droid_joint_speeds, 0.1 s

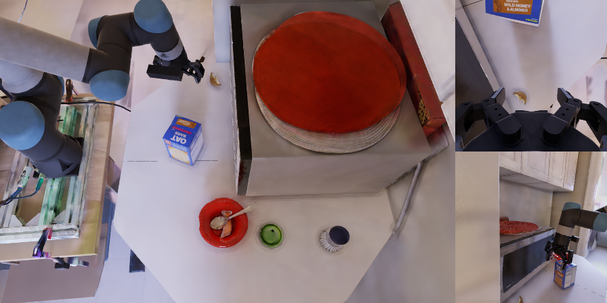R joints -180 -94 127 -130 -80 106, 431 175 199, 13 18 -98, -96 28 -8, 85. Camera 515 -454 925, 4 44 -90, 100 -8 1

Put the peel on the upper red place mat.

[0.17, 0.31, -0.07, -0.34, -0.08, 0.60, 0.00]
